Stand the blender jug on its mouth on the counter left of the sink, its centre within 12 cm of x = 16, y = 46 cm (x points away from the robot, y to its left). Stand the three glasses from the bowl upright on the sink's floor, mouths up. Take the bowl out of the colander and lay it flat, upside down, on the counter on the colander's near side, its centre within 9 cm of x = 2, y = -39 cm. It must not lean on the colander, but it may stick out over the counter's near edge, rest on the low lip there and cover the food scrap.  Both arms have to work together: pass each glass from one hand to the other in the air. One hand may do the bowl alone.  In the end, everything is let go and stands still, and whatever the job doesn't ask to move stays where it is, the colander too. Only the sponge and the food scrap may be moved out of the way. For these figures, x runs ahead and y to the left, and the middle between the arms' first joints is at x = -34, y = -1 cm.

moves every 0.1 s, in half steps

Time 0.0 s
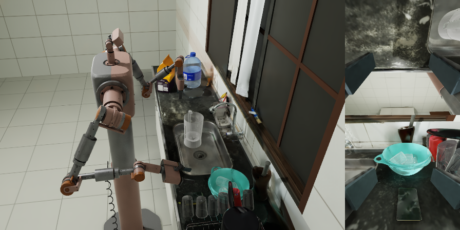C535 R533798540592537513515500401078e385772506 L517798748499600499515499401078e456777746

R512500502501504506500 L503504496497504493500
R523504508504510511500 L505510491492512487500
R529502509506512511500 L503512490490512486500
R527500508508512513500 L503512490492510487500
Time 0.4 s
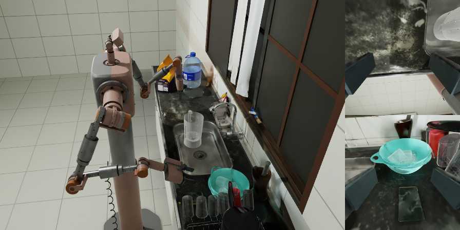C535 R536800540589545509508503400078e390777515 L518799747506600494509493401078e452779746

R527500508506512513500 L504512488492512485500
R529500510506510511500 L504512488490512484500
R531500511508510511500 L503512490490512486500
R529500509506512513500e555528565 L503512490492512487500
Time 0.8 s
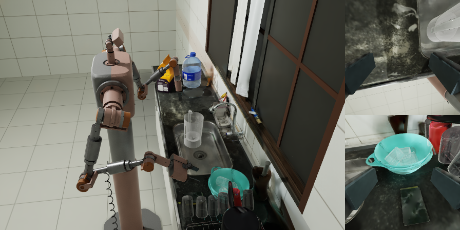C535 R542800541585553503500507400078e400784527 L519801745516598486500486401078e446782746

R529500510506512513500e559526562 L503510490492512485500
R529500510506510511500 L504510488492512485500
R529500510506510511500 L504512488490512484500e470516483
R527500510506510511500 L504512488492510487500e472514482
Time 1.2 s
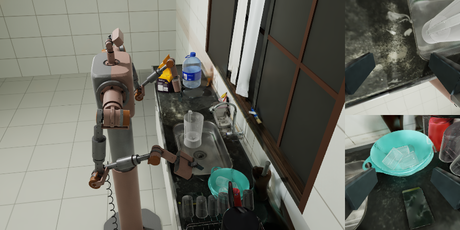C535 R547799542580560498491510401078e413789538 L520803744525595480491481402078e439784746

R529500510506512513500e573516515 L503510490490510486500
R529502510506512515500e580516504 L504510488491514482500
R530500513504510515500 L504512488491512482500
R525500510504510511500 L502510490492510489500
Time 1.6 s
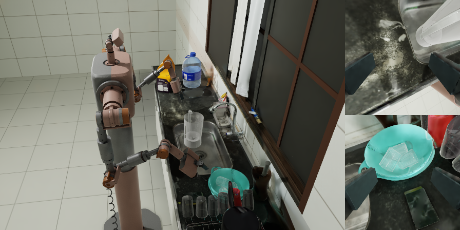C535 R553800543573568493480512403078e428791542 L521805742533590471480476405078e433787744

R525498510506510511500e567506498 L503510490492510487500
R527500510508512515500e582504490 L506512487491512482500e468512483
R531498509504512517500 L504514486489514482500e469512481
R521498507503508509500 L501510492492508489500
